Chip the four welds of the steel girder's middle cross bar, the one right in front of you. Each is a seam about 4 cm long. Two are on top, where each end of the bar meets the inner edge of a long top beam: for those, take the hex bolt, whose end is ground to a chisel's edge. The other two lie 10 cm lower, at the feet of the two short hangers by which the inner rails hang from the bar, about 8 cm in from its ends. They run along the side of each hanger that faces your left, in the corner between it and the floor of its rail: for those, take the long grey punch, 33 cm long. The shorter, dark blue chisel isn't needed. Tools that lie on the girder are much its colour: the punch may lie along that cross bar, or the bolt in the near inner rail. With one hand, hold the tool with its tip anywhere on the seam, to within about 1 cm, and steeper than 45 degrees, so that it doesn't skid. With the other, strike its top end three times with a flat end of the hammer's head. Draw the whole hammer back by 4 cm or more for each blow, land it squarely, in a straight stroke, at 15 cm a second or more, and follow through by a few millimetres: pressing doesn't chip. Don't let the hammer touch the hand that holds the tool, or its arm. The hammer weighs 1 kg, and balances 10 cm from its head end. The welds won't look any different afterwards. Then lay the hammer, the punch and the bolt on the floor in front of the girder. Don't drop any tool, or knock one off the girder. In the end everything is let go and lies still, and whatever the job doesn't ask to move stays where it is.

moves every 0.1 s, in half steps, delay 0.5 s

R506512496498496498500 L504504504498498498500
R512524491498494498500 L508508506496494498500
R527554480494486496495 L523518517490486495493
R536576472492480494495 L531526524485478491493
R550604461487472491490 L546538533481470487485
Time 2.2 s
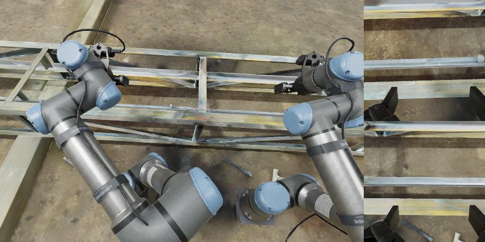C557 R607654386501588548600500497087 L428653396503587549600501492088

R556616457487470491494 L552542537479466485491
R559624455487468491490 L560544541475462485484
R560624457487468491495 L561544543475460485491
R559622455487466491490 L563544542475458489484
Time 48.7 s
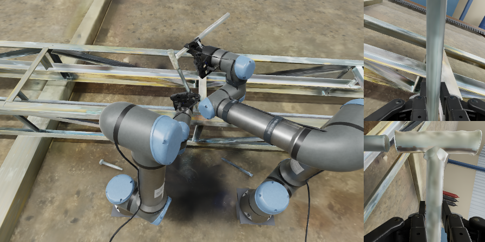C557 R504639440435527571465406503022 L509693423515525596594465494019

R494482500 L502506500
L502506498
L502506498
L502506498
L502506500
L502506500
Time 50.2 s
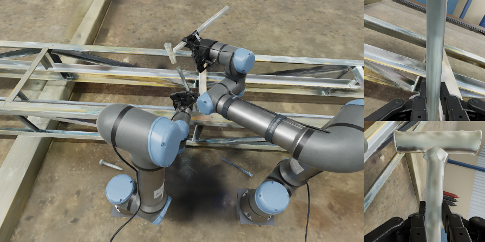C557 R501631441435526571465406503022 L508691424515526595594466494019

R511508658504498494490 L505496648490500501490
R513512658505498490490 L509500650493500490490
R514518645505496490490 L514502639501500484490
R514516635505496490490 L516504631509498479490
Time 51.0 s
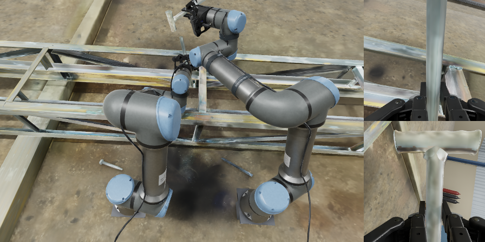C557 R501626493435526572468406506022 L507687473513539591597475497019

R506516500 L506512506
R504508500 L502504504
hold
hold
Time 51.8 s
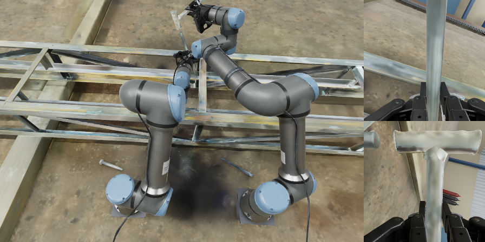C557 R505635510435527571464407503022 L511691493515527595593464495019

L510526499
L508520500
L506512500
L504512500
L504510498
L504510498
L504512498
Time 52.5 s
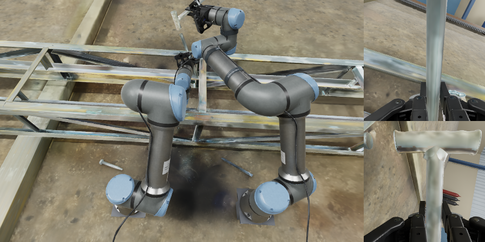C557 R506635510435527571464407503022 L512694493515526595593464495019

L504512498
L504510498
L504510498
R490472503 L504512498
R478444503 L504512498
R474436503 L504510498
R478454501 L504510498
R520558499 L504512498
R554650495 L504512498
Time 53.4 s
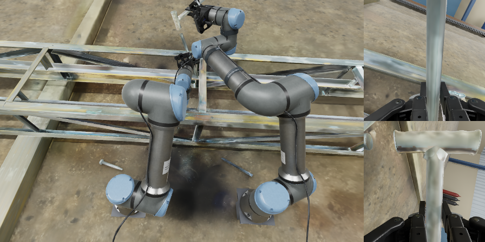C557 R505635510435527571464407503022 L512694493515526596593464495019

R536598498 L502510498
R486460501 L502510498
R500500500 L504510498
R500500500500500500478 L504510498
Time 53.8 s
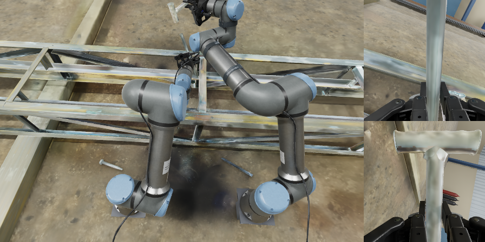C557 R502626510435527571464407503022 L512694493515526596593464495019

R516546501496500498478 L502510498
R492482502500500500476 L502510498
R498502500500500500478 L502510498
R498500500500500500478 L502510498
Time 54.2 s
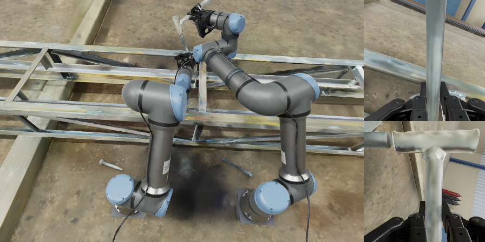C557 R507638510435527571464407503022 L512694493515526596593464495019

R498500500500500500478 L502510498
L502510498
L502510498
L502510498
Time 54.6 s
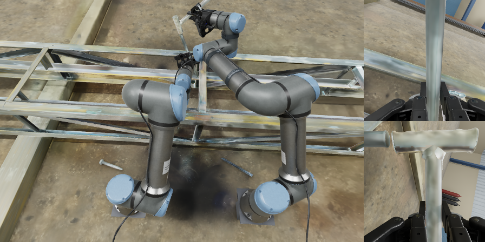C557 R508641510435528571464407503022 L512694493515526595593464495019

L502510498
R492480502 L502510498
R484460503 L502510498
R486464503 L502510498
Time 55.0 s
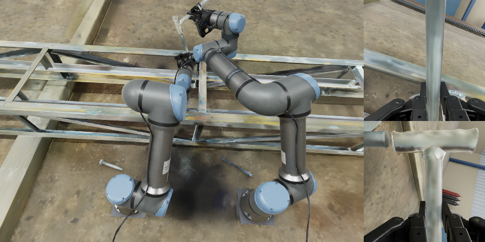C557 R508640510435527571464407503022 L512694493515526595593464495019

R494486500 L502510498
L502510498
L502510498
L502510498
L502510498
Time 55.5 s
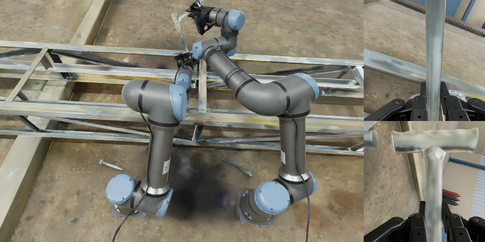C557 R506636510435527571464407503022 L512694493515526595593464495019

L502510498
L502510498
R488472499 L502510498
R476446497 L502510498
R472436498 L502510498
R480448499 L502510498
R520548497 L502510498
R552642495 L502510498
R534592496 L502510498
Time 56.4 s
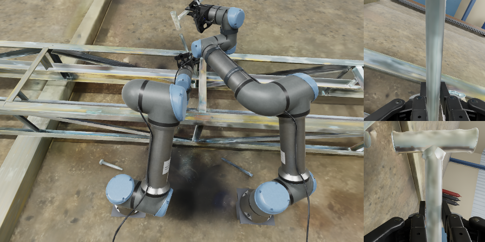C557 R505633510435528571464407504022 L512694493515526595593464495019

R488456501 L502510498
R462398504 L502510498
R472422502 L502510498
R512530497 L502510498
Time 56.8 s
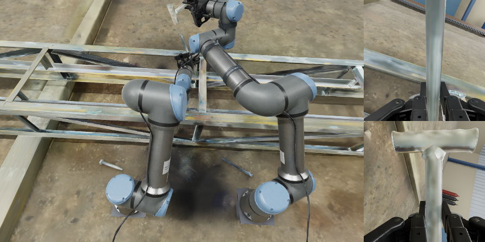C557 R504633510435527571464407503022 L512694493515526595593464495019

R542618494 L502508498
R538600496 L502508498
R506504500 L502510498
R486462503 L502508498
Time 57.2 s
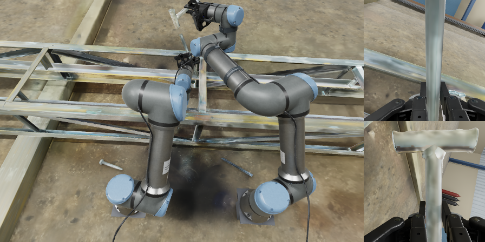C557 R503631510435528571464407503022 L512694493515526595593464495019

R488472501 L502508498
R494484500 L502508500
R496490498 L502508500
R500496498 L502508498
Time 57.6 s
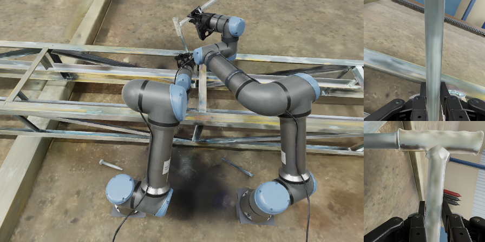C557 R508643510435528571464407504022 L512695493515526595593464495019

L502508498
R500496498 L502508498
R500496498 L502508500
R500496500 L502508500
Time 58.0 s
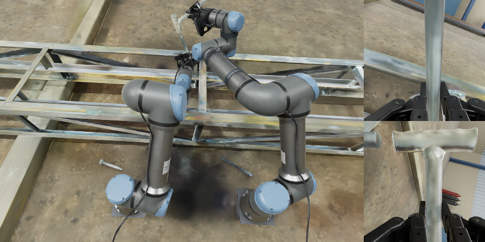C557 R506639510435528571464407504022 L512695493515526595593464495019

R500496500 L502508500
L502508498
L502508498
L502508500
R496486500 L500498500
R492472500 L496490500
R488438493496504502490 L482462497496500500490
R485412487494508504490 L470434496
R509406453485520513490 L449408483494496494490
R534420428477530519490 L438404473490494493490
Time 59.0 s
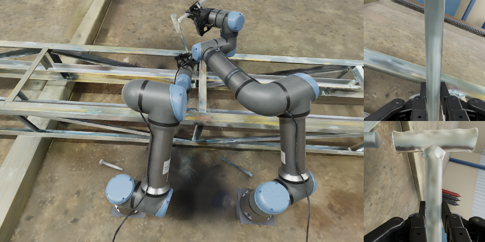C557 R506638510435528571464407503022 L512695493515526595593464495019

R556464397469536524490 L419412451479488487490
R556494389469536522490 L412426437473486486490
R549532379469534518490 L405452415467482480490
R541536377473532516490 L405468407467482480490
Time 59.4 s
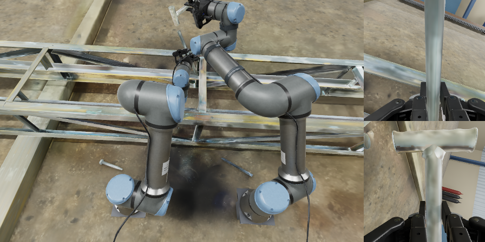C557 R504626508437528572466406507022 L509688493515528595593464496019

R525552372473528512490 L406488397465480478490
R515556371475526509490 L404494395463480478490
R501564370474524507490 L406502391461478478490
R497566372476522505490 L405504389463478480490
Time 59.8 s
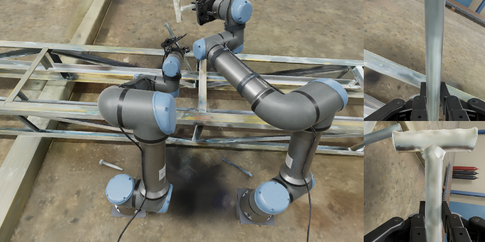C557 R513620490450534579483406530022 L494673483511541591590457509019

R487570371476518503490 L407508385463476480490
R485572373478516501490 L405508385463476480490
R479576375478516501490 L405508385463476482490
R477576377480514499490 L405508385465476482490
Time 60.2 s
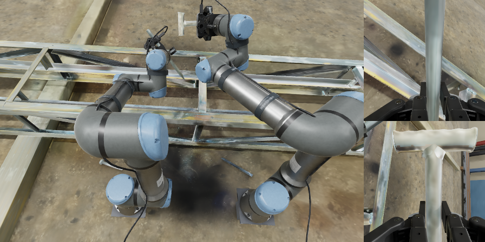C557 R518629466461544581498412547022 L477672465507560580581450531019

R473578377480512499490 L403510383465476484490
R473580377480510499490 L403512383465476484490
R473586379478510499490 L401518383465476486490
R473586383478508499490 L401518385467474486490
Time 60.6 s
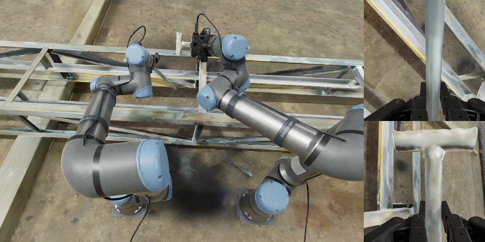C557 R515641442469555578506420560022 L459673444505577563568451555019

R473590385478506499490 L397526386467474488490
R473592385480504501490 L397530388465476488490
R475600387478502501490 L396544390465476492490
R478602391478502501490 L396552394467476492490
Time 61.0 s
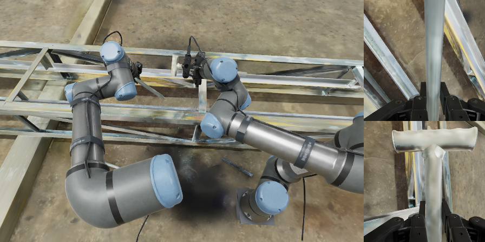C557 R511655419475565572511428569022 L441676422505590544553460575019

R482608395476500501490 L396570400470478496490
R482612399478498501490 L398578406470480494490
R487620407476496501490 L401594414470482496490
R487624413476496503490 L403600419472484496490
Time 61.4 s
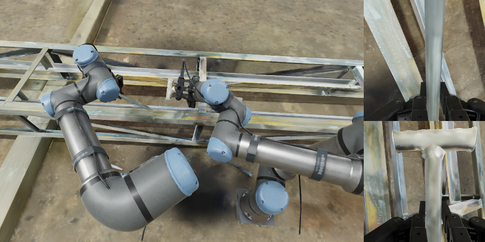C557 R505671398477574563514439578022 L423682401507597524537475590019

R494630422476498503490 L406612429478488499490
R496634430476498501490 L410616435480490499490
R501640442476500499490 L413624443484494497490
R503644450476502499490 L417626447486496495490
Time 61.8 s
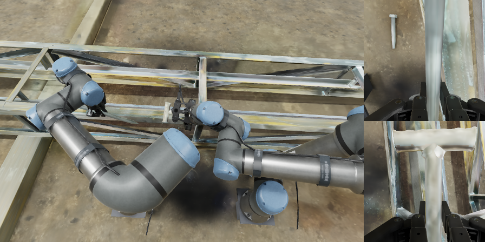C557 R502691378475582551515451586022 L403694383509599506523492597019

R506648462478506497490 L419632453492500494490
R508646469478508495490 L423632456494502494490
R511648481478510493490 L426636462500504494490
R513648485478510493490 L428636464502506492490
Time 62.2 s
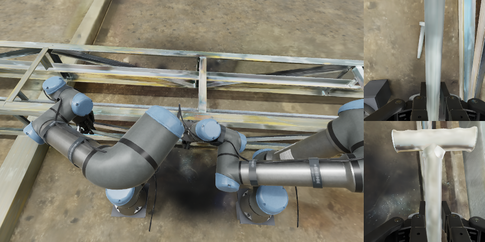C557 R500714364472588537514465593022 L386715370510599492515507599019

R516648493479512491490 L432640468504508492490
R518646495481512489490 L434640470503510490490
R518646499481512489490 L438644473505510490490
R516646501481512491490 L440644475507512490490
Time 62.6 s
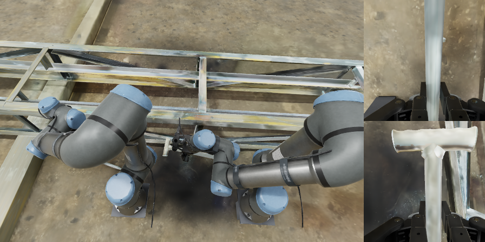C557 R500740357474593525517479596022 L371739362513598487515511598019

R514638503485512491490 L449638481507510490490
R514630505487512491490 L455628483508510492490
R510580503494506494490 L473578490506506494490
R510536501 L490532495
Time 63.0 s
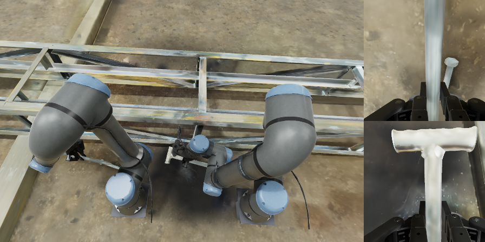C557 R502767356480597514524491597022 L358765356518598488521508597019

R504502498
R506502498
R504502498
R506502498
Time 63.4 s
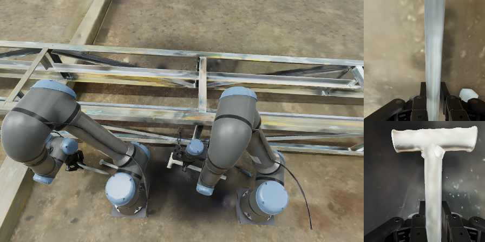C557 R504790357485599507530498595022 L349789352523597491527502596019

R504502500
R504502500
hold
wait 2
R502528500498502500490 L494528498
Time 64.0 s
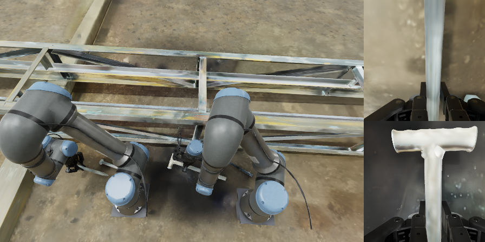C557 R505792357486599506531499595022 L348791352524597492528501596019

R502554502496504498490 L490558497502502498490
R502554502 L492560496
R500532502 L498538498
R500512500 L500516500
R498508500 L500512500
R498504500500500500528 L500508500500500500530
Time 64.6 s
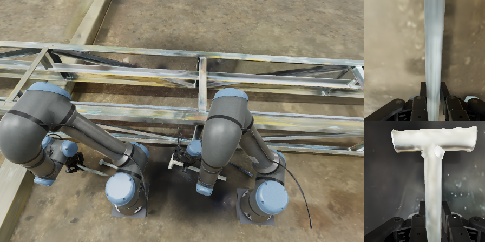C557 R505795357486599506531499595022 L348794352524597492528501596019

R498504500500500500528 L502506500500500500530
R500502500500500500528 L502504500500500500530
R500502498500500500520 L502502500500500498521
R502500498500500500507 L504502500500500498508
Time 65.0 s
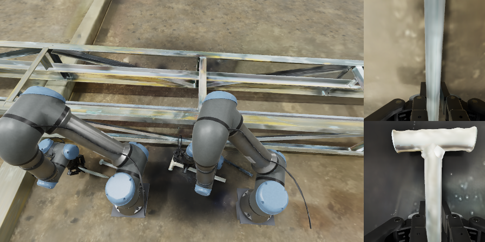C557 R505801357487599505532500595022 L347800352524597492529500596019

L504502500
L502502500
hold
hold
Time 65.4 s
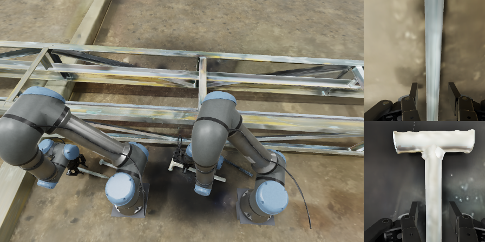C557 R505802357487599505532500595046 L346801352524597492529500596045

hold
hold
R500486500 L498486500
R500472500 L498472500
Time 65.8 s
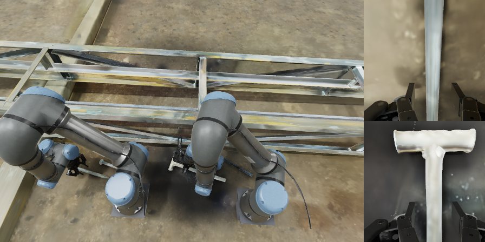C557 R505802357487599505532500595049 L347801352525597492529500596048

R502434500 L492432502
R504406500 L492406502
R504386500 L490386503
R504388498 L488388503
R502416498 L490414503
R502442500 L492442502
R500478500 L496474502
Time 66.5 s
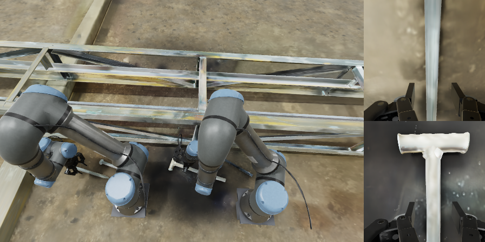C557 R506794357487599505532500595049 L346794352525596492529500596048

R500490500 L498488502
hold
hold
hold
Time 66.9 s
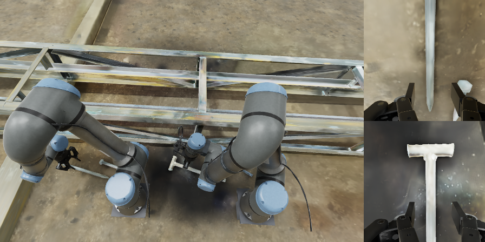C557 R506776356487599505532500595049 L345776352525596492529500596048

hold
hold
hold
hold
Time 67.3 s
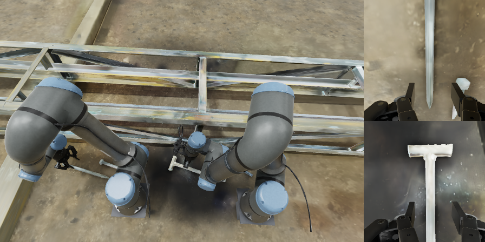C557 R507774356487599505532500595049 L345774352525596492529500596048

hold
hold
hold
hold
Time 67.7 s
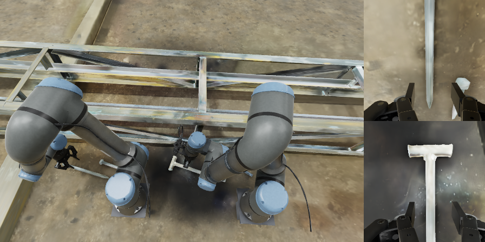C557 R506774356487599505532500595049 L345774352525597492529500596048

hold
hold
hold
hold
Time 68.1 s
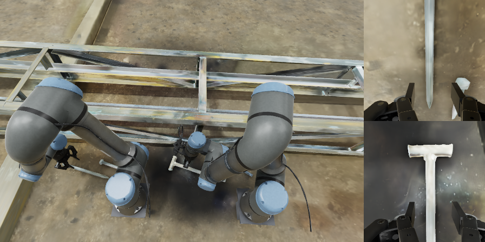C557 R506774356487599505532500595049 L345774352525597492529500596048

done
